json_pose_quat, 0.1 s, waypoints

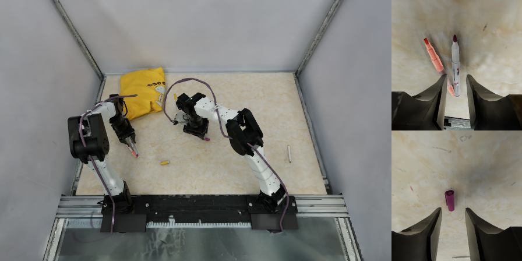R 324 -28 36, 0 1 -100, 95 -30 0, 33. L 299 330 22, -1 0 -100, 49 -87 0, 24. Camera -164 -20 961, 48 3 -87, 0 -100 -3
{"right": {"position": [0.324, -0.028, 0.036], "rotation": [0.001, -0.807, -0.591, -0.003], "gripper": 0.033}, "left": {"position": [0.299, 0.330, 0.022], "rotation": [0.001, 0.968, 0.251, -0.006], "gripper": 0.024}}

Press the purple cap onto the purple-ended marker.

{"right": {"position": [0.316, -0.030, 0.012], "rotation": [0.000, -0.801, -0.598, 0.018]}, "left": {"position": [0.294, 0.328, 0.010], "rotation": [0.000, 0.966, 0.258, -0.011]}}
